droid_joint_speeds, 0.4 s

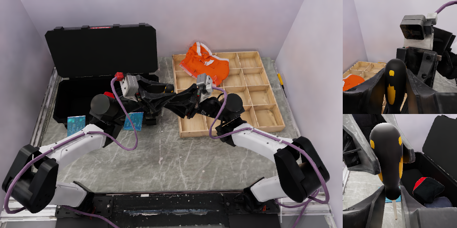R joints 31 81 40 60 -45 14, 268 2 294, 21 95 23, 98 -21 -1, 22. L joints -33 78 43 63 38 -16, 268 -4 355, 25 -89 38, -96 -28 -3, 29. Camera -180 16 949, 52 -3 -85, -2 -100 2

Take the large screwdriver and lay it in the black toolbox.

[0.00, 0.00, 0.00, 0.00, 0.00, 0.00, 1.00, 0.00, 0.00, 0.00, 0.00, 0.01, -0.01, 1.00]
